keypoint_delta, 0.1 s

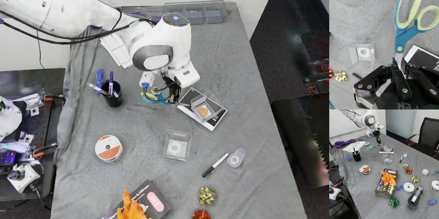R 41 749 405, 3 98 -19, 24 17 96, 16. Camera 894, 0 89 45, 100 0 0

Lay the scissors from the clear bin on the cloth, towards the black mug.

R480504525503506530491498501
